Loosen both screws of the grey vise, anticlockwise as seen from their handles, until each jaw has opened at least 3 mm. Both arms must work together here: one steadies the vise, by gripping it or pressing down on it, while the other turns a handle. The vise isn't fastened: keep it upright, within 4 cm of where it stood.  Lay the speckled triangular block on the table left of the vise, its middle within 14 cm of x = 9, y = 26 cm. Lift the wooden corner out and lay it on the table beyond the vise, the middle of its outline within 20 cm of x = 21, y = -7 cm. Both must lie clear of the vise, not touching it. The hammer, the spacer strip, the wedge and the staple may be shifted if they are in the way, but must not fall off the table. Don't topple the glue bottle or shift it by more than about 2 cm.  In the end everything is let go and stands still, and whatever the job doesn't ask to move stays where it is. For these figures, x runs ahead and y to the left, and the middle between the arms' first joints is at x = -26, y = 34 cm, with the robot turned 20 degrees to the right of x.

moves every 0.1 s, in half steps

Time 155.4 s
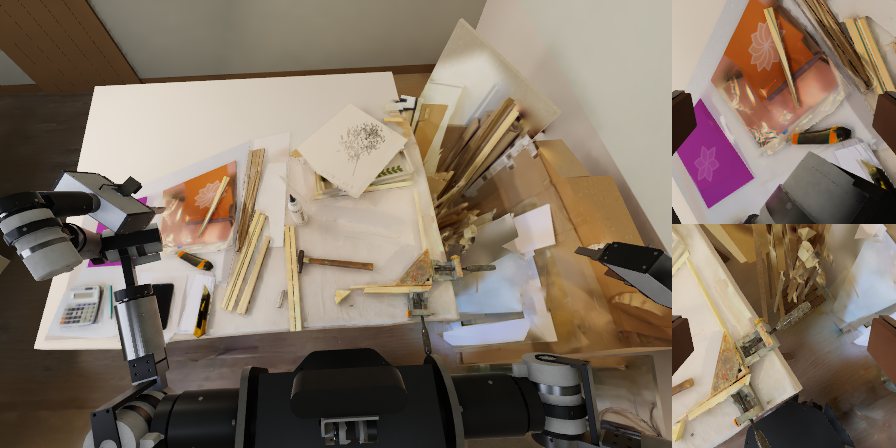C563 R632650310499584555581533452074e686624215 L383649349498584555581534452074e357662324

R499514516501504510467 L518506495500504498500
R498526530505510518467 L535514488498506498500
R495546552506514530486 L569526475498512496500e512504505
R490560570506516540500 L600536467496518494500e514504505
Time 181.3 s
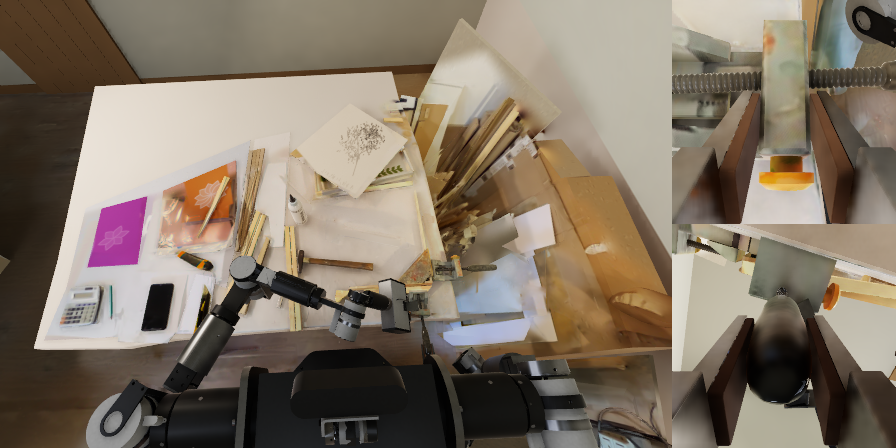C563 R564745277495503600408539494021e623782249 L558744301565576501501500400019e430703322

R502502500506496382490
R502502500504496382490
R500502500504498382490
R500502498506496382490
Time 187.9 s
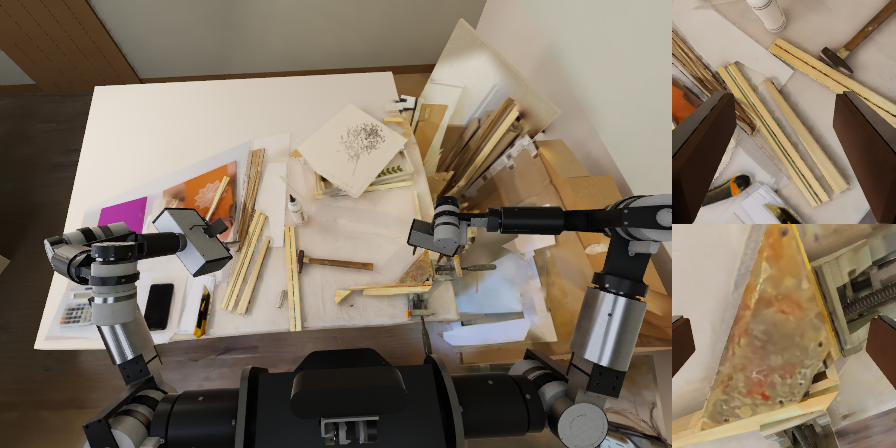C563 R568734343506600494593492464073e638630323 L431664332524585547565522427040e348648315

R500538494
R502544494500502500500
R502546494
R502540496e488500505
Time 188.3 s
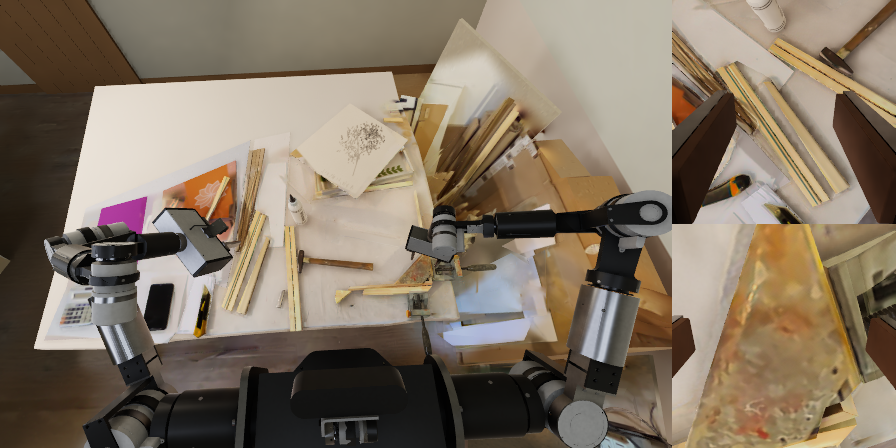C563 R569743342506600494593492463073e638633325 L431664332524585547565522427040e348648315

R502532498e486496501
R504516500500500500475
R502504498500502500475
R500500500500502500489
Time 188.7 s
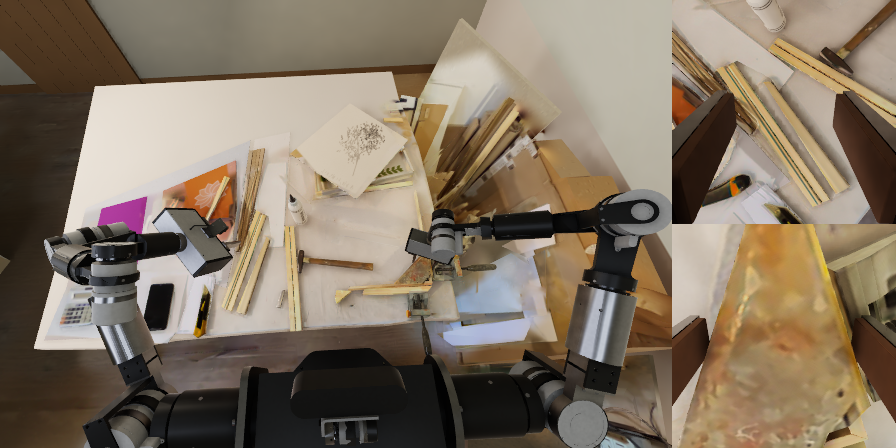C563 R569746342506600494592492463060e636632325 L431664332524585547565522427040e348648315

R500500500500500500489
R500500500500500500489
R500486500
R500474500
R500462500
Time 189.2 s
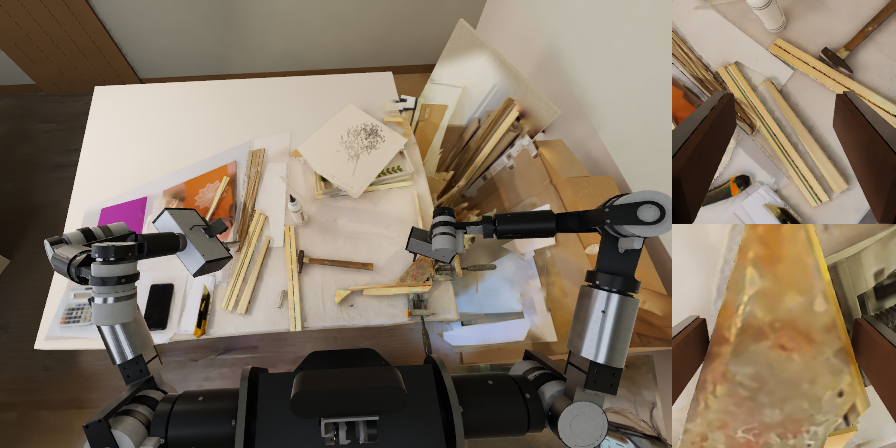C563 R569742342506600493592492463060e637630324 L431664332524585547565522427040e348648315

R500454500
R498456502e497464476
R498460502e493466478
R502478502
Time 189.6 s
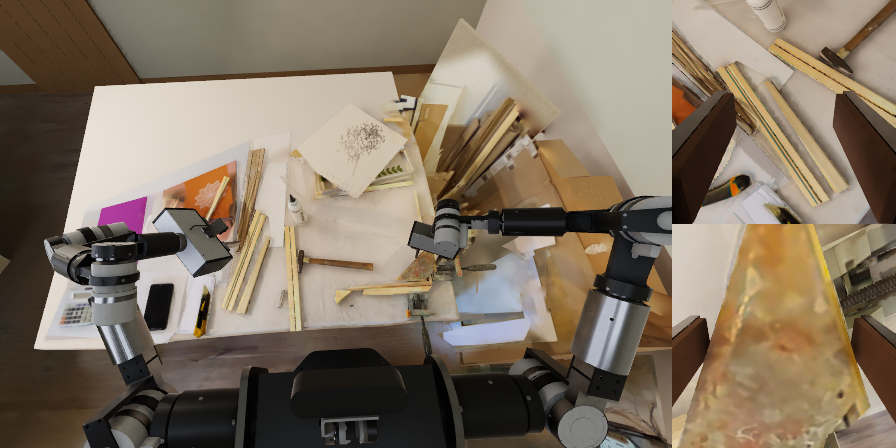C563 R569734342506600494592492463060e637625320 L431664332524585547565522427040e348648315

R500494500
hold
hold
R480500497502494502490
R460500494502490504490
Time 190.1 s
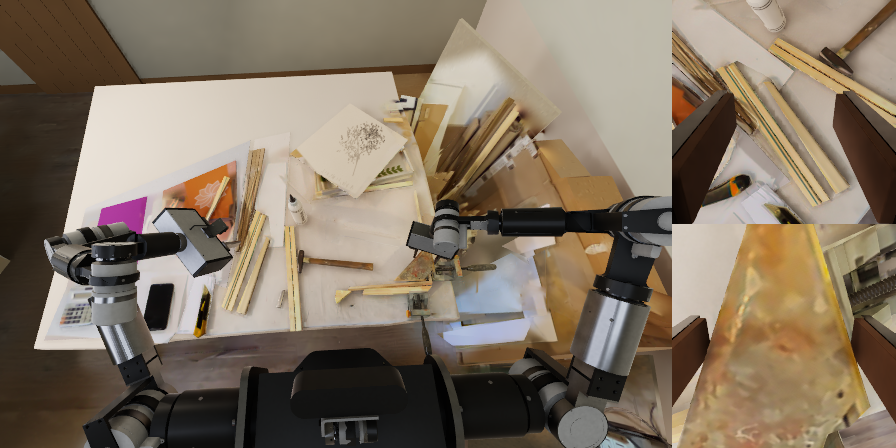C563 R566733342505600495593494465059e634624320 L431664332524585547565522427040e348648315

R425502486502482506490
R393502481504476508490
R381502476504472508490e406484505
R377502476503470510490e400482499
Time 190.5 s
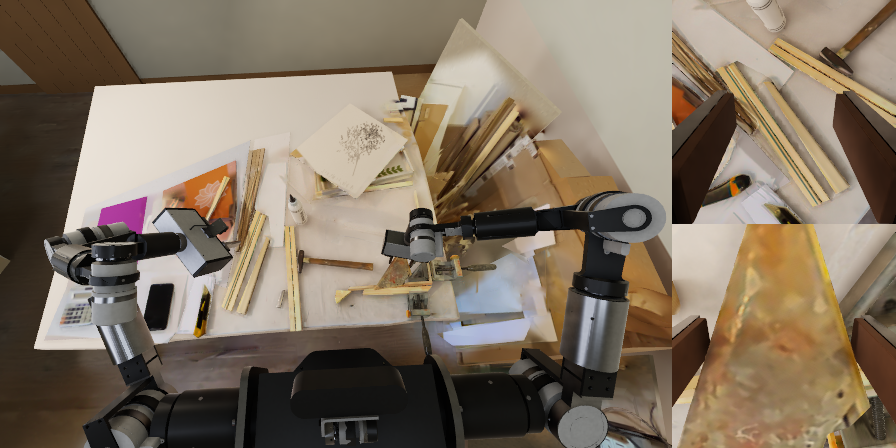C563 R543734338499600497598501483059e619624323 L431664332524585547565522427040e348648315

R379502478505470510490
R377502476505472510490
R375502474503472510490
R375504474503470510490e406508495
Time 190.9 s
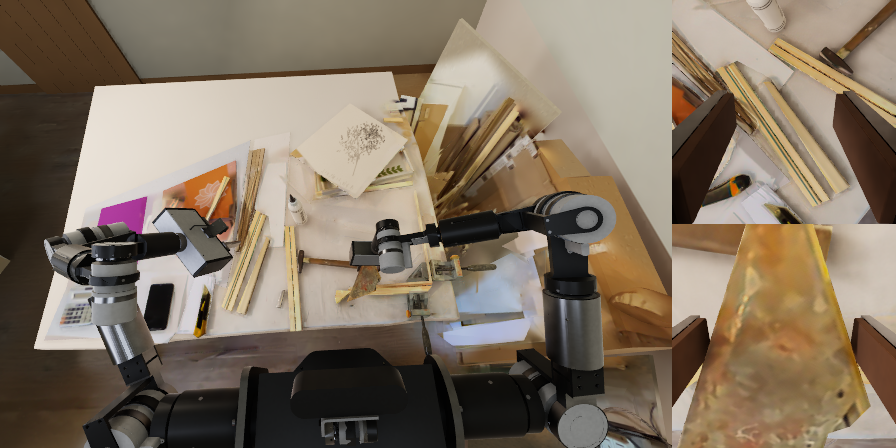C563 R517734333491600500599509505059e601626324 L431664332524585547565522427040e348648315

R377504476505470510490e404508489
R379502478506472508490
R375502474503472510490
R375504474503470510490
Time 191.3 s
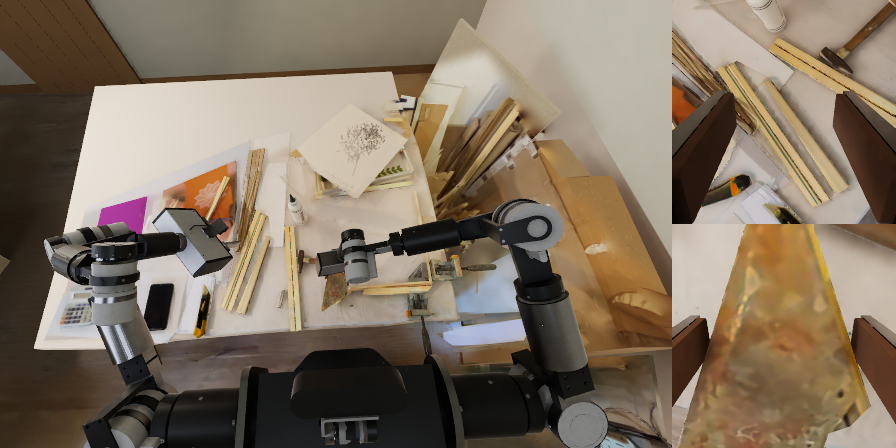C563 R490734328483599501595516527059e582630323 L431664332524585547565522427040e348648315

R395514477504474508490
R415524480504480508490
R453546488502490504490
R484566495
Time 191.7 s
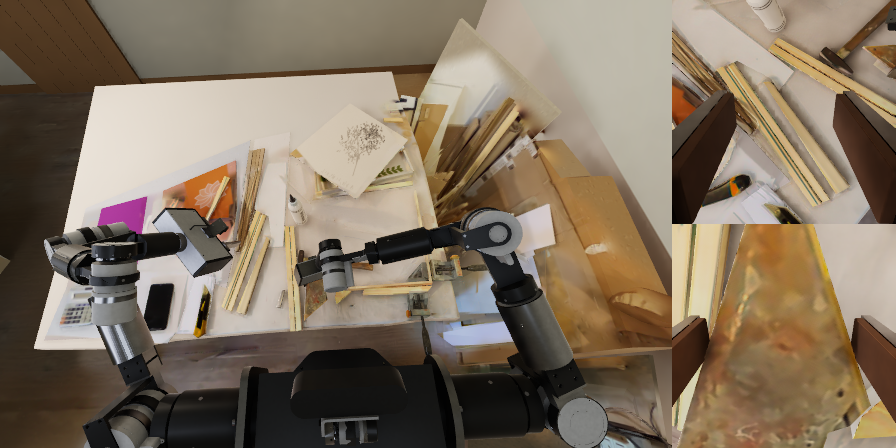C563 R476741325479598501590519538060e571638323 L431664332524585547565522427040e348648315

R496558498
R500544498
R502530500e501534516
R502522500e505536518
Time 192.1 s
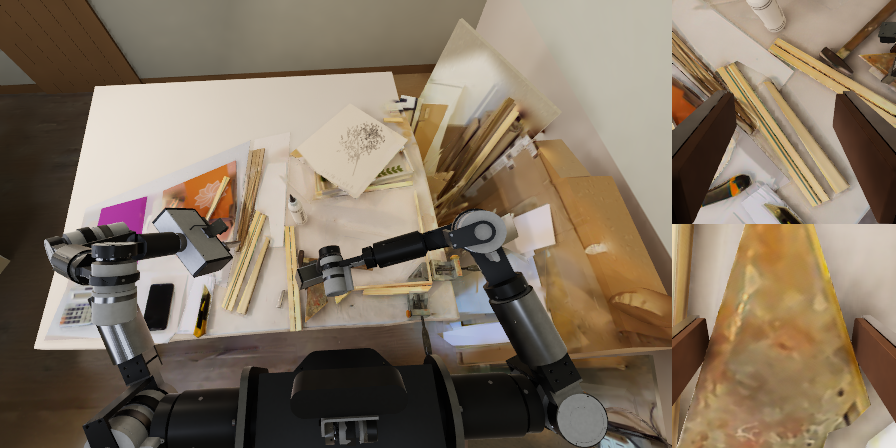C563 R476750325479598501590519538060e569644325 L431664332524585547565522427040e348648315

R498510498498500500514
R500502498500500500514
R500500500500500500507
hold
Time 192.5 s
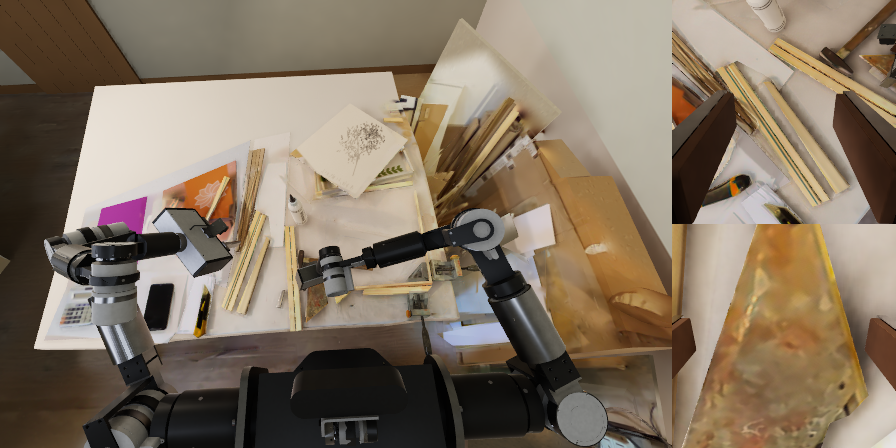C563 R476751325479598500591519538072e569646326 L431664332524585547565522427040e348648315

hold
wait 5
R500482500
R500466500
R504438502
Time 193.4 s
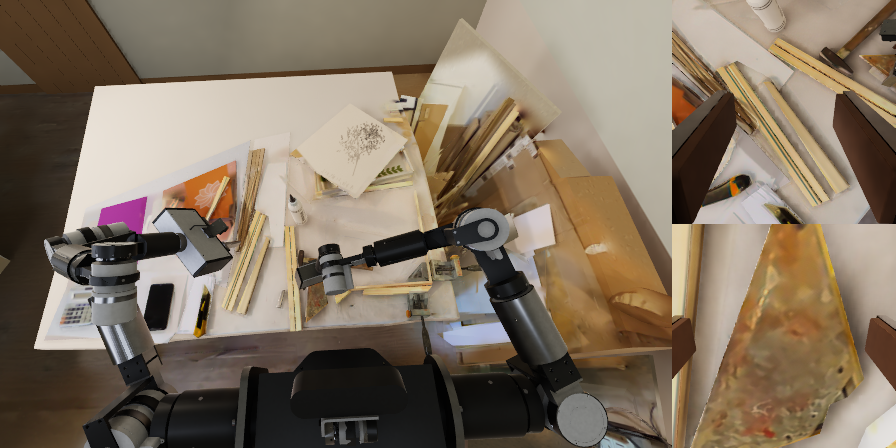C563 R476745325480598500591519538072e571644326 L431664332524585547565522427040e348648315

R512416505
R543436518498504498500
R575462530496508494500
R596482535496510492493
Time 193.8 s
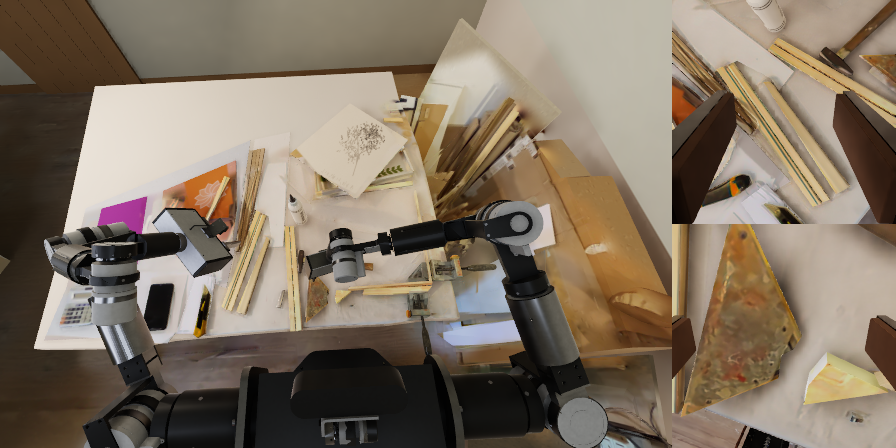C563 R487734329483599499592516534071e581636326 L431664332524585547565522427040e348648315

R606492539496512492493
R610496542496512492493
R610498542498512492495
R610498542498512492494e571468492
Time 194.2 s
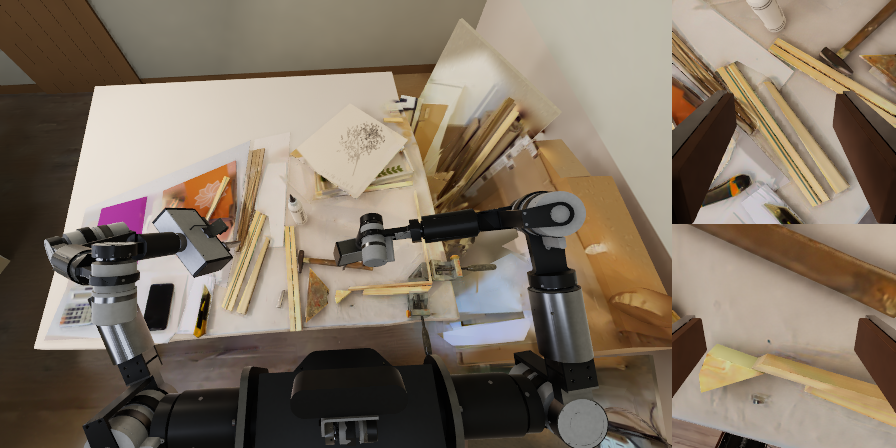C563 R511734337489599498596511526062e598633328 L431664332524585547565522427040e348648315

R610496540497512490495e567466487
R610496542497510490493
R608498540496510492495
R610496540498512492494e563476483
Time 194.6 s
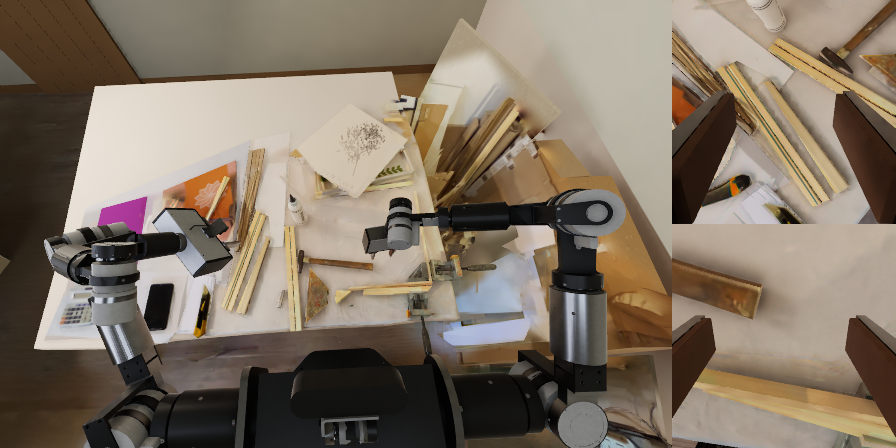C563 R535733346496600496598505518054e613628327 L431664332524585547565522427040e348648315

R610496540498512492495e557472479
R610496542499512490493
R610498540499512490495
R604498537498510492494
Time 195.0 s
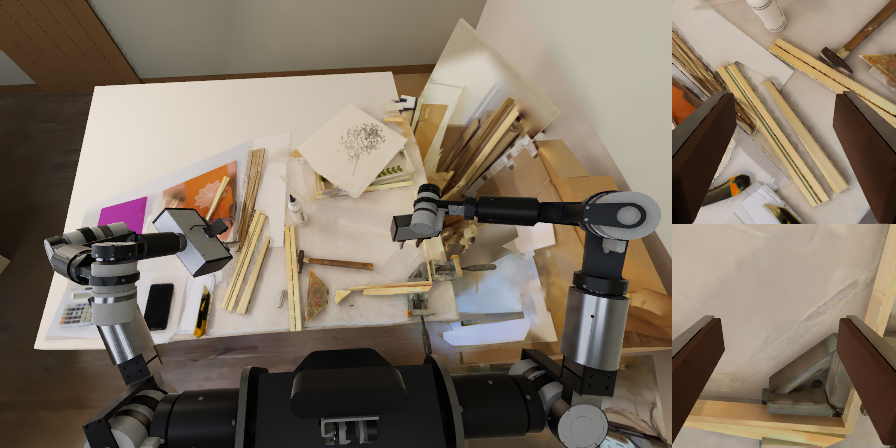C563 R558732354503600495599498510047e625625323 L431664332524585547565522427040e348648315

R600498537498510492495e541486482
R573498528498512494500e523484483
R547496518500512496500
R522498507500506498500
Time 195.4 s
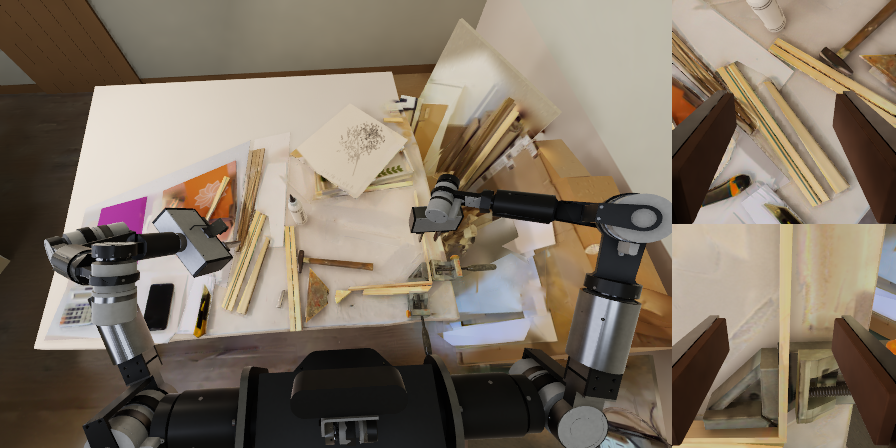C563 R572732359506600493600494503044e631623321 L431664332524585547565522427040e348648315

R506500502
hold
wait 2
R500516498500500500494
R500530496500502500494
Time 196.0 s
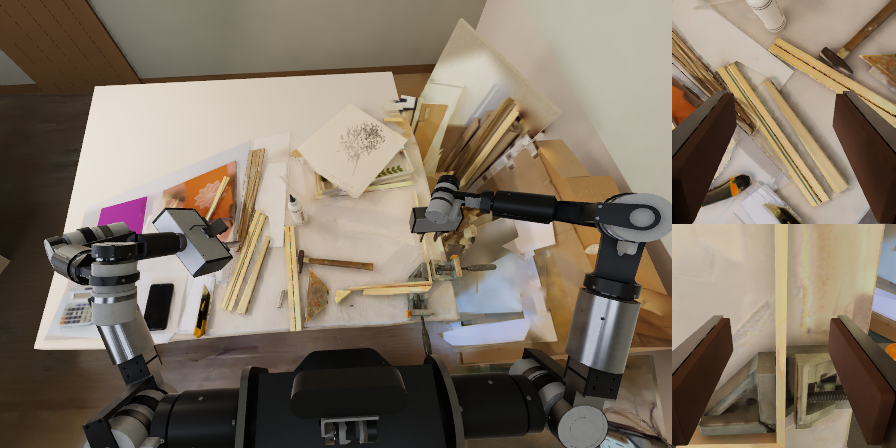C563 R572734359506600493600494502040e631624321 L431664332524585547565522427040e348648315

R502548494500502500490
R504562492502502500492
R504552492500500498495
R504538494e486508509
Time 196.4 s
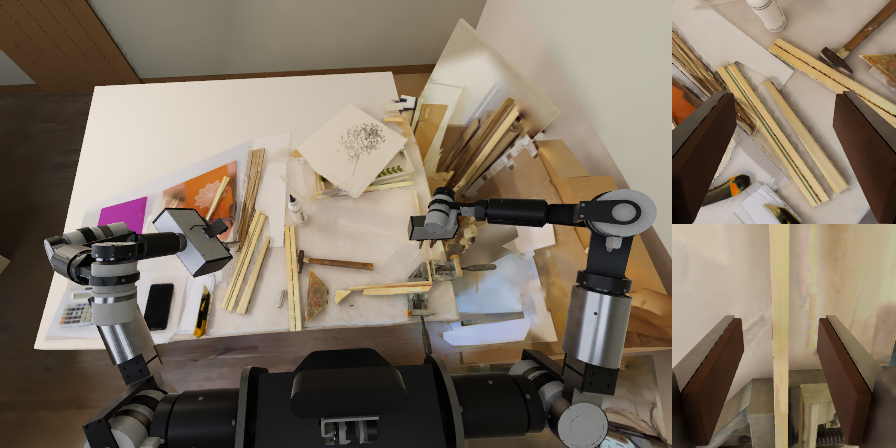C563 R572745358507600494600494502031e630627324 L431664332524585547565522427040e348648315

R502530498e488504505
R502526498
R500516498500500500469
R500504498500502500469
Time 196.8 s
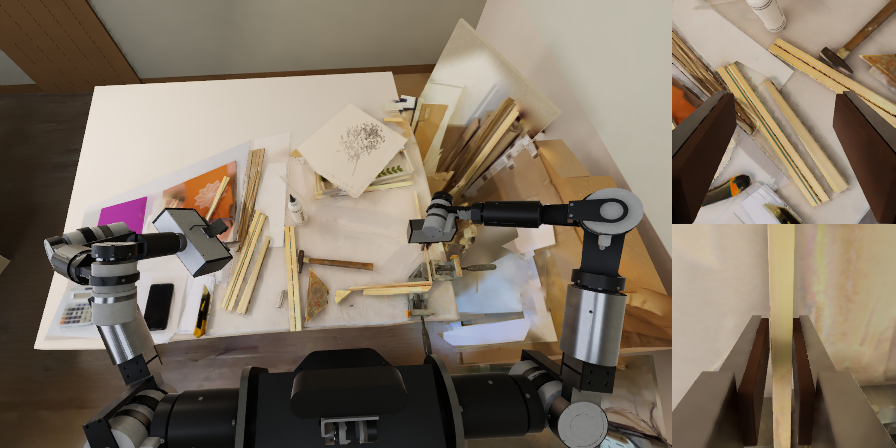C563 R573749357507600494600493502008e628628325 L431664332524585547565522427040e348648315

R500500500500502500490
R500500500500500500493
R500500500500500500493
R500500500500500500493
R500484500
R500468500
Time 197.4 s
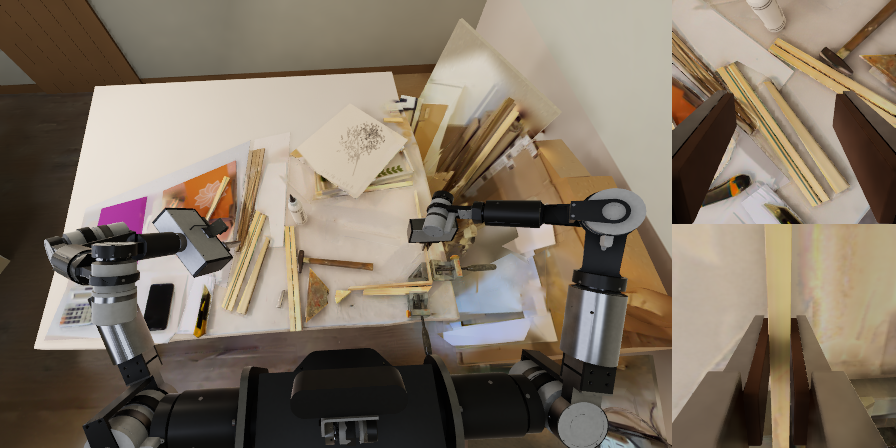C563 R573747357507600494600493501007e628627324 L431664332524585547565522427040e348648315

R500452502
R500442502
R500444502
R500450502e499468476
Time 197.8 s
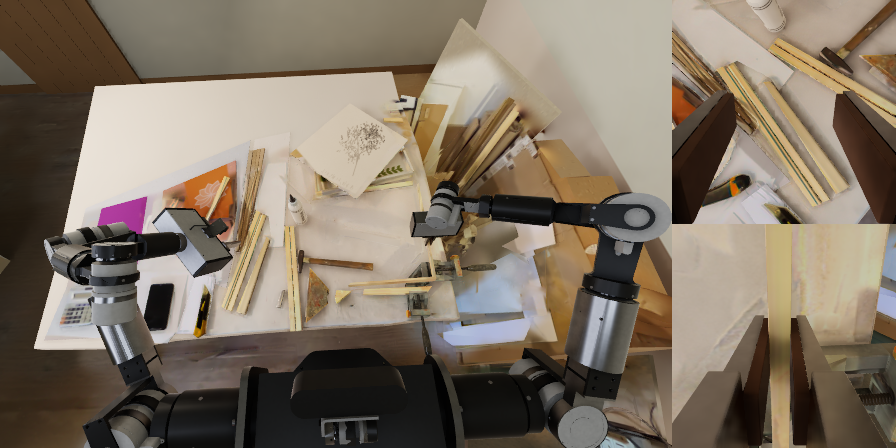C563 R573736357507600493600493501007e630623321 L431664332524585547565522427040e348648315

R498474502e495478484
R500492502
hold
hold
R505502518502500502493
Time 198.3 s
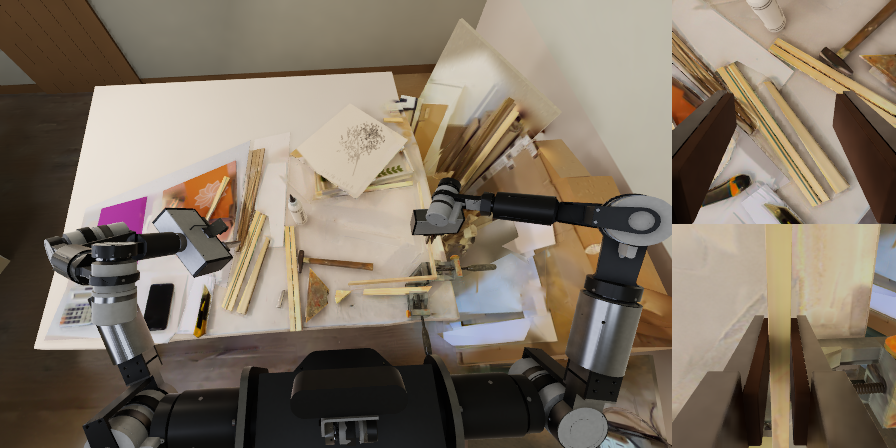C563 R573734358506600494600494501007e629621319 L431664332524585547565522427040e348648315

R510502537
R519502569504500504493
R523504597506500506493
R528506610506500506493
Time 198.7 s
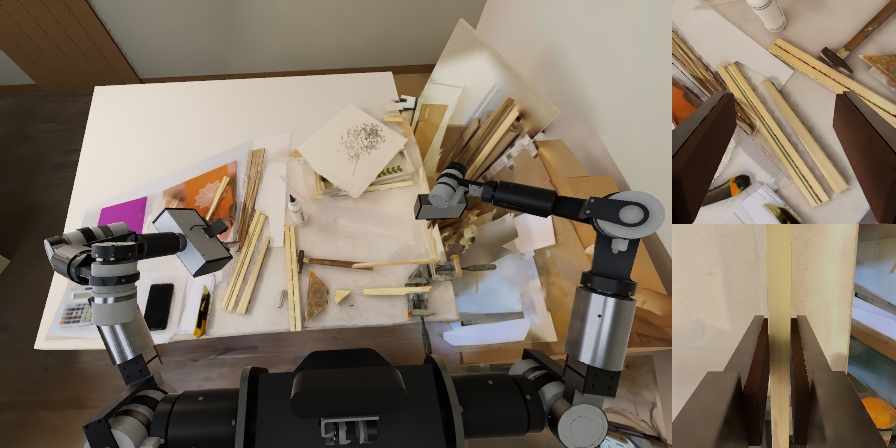C563 R577734375503600498600497502007e631626323 L431664332524585547565522427040e348648315

R528506614506500506493e488538529
R522522585e483534527
R515538555502500502493
R507558524
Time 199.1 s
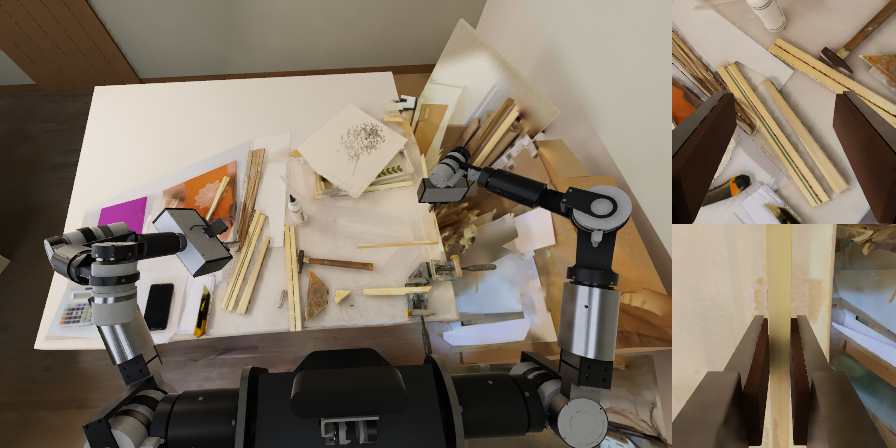C563 R581740391500600500600500502007e629634329 L431664332524585547565522427040e348648315

R502572506
R500558500
R500540498
R500526498
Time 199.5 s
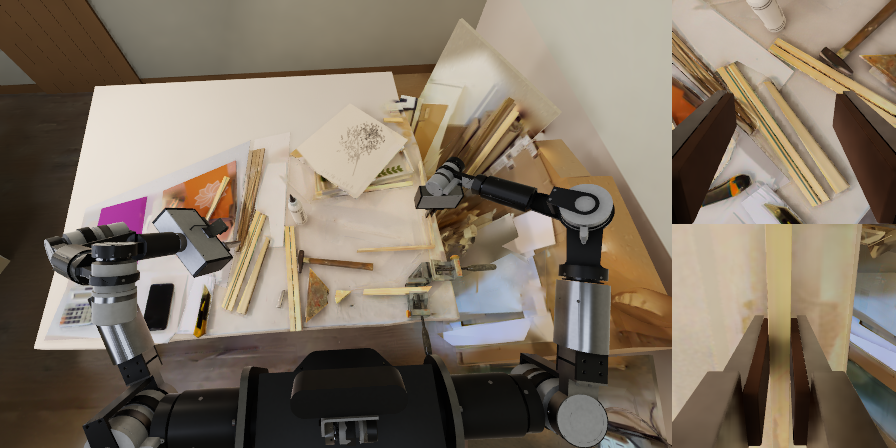C563 R581751391500600500600500502007e629640332 L431664332524585547565522427040e348648315

R502520498e490502503
R502510500500500500523e490498501
R502502500500500500523
R500500500500500500511
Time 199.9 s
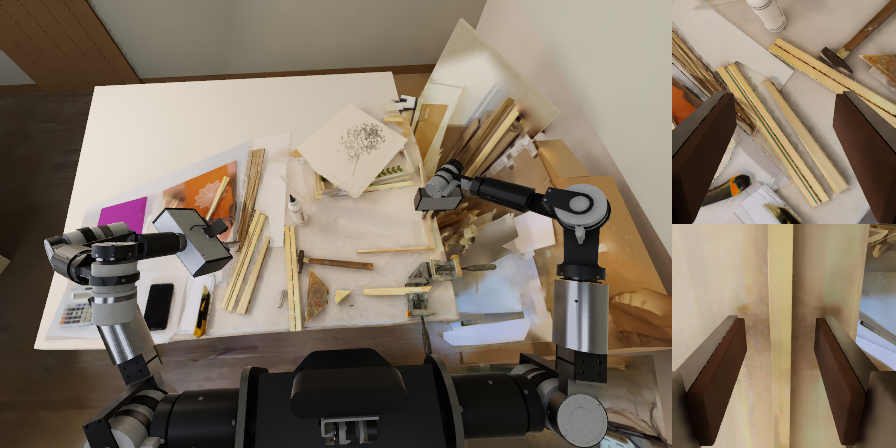C563 R581753391500600500600500501029e628639332 L431664332524585547565522427040e348648315

hold
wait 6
R500478500
R500458500
R498424502
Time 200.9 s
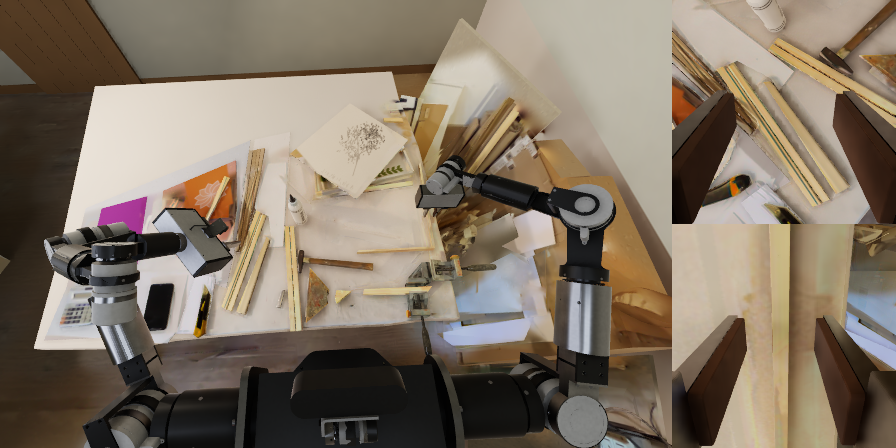C563 R581746391500600500600500501029e628636330 L431664332524585547565522427040e348648315

R498396502
R498414502
R500442502e489466481
R500472502e489478489
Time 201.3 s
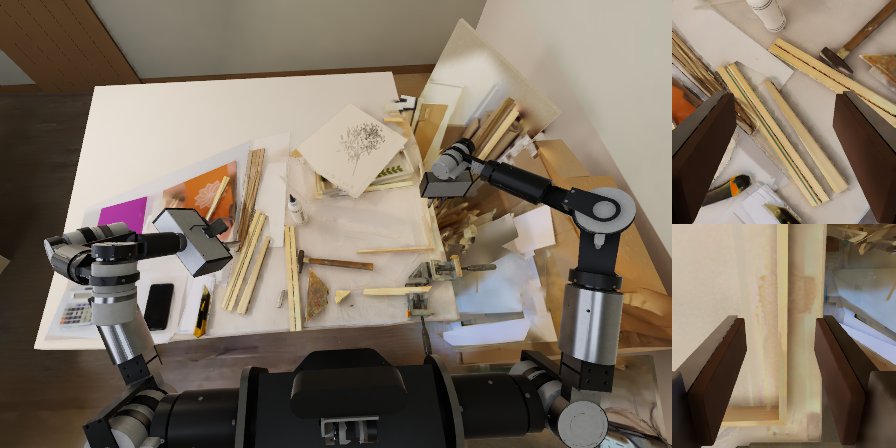C563 R581731391500600500600500501029e627629326 L431664332524585547565522427040e348648315

R500492502
hold
hold
hold
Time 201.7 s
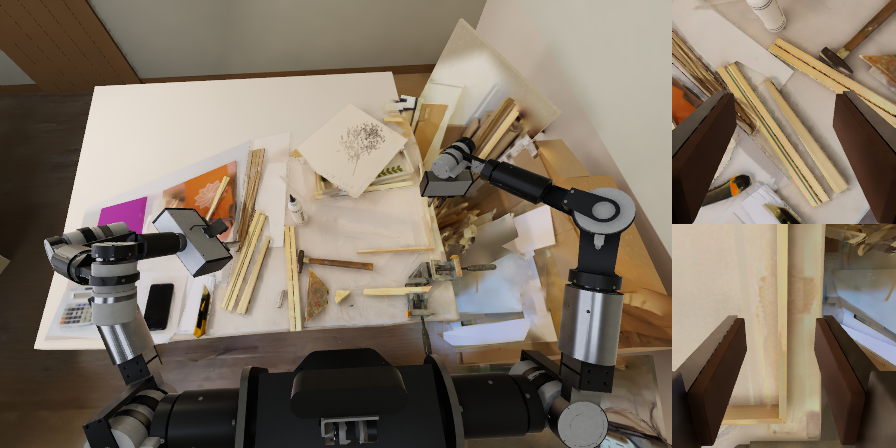C563 R581730391500600500600500501029e627628326 L431664332524585547565522427040e348648315

hold
hold
hold
hold
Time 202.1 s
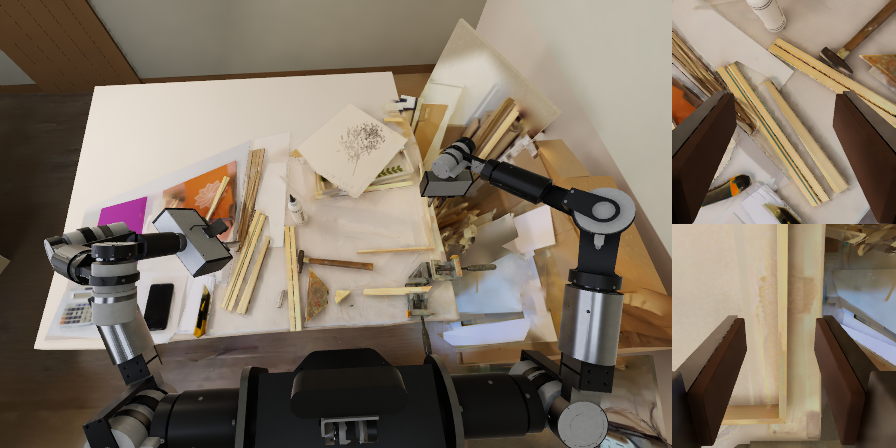C563 R581730391500600500600500501029e627628326 L431664332524585547565522427040e348648315

hold
hold
hold
hold
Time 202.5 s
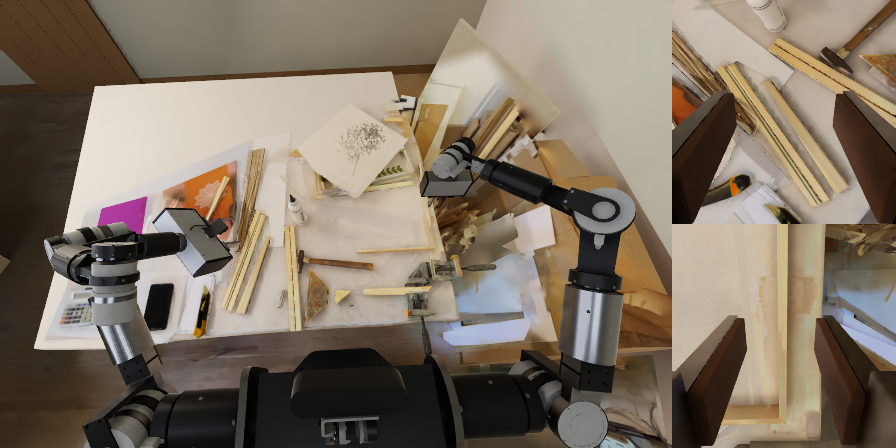C563 R581730391500600500600500501029e627628326 L431664332524585547565522427040e348648315

done
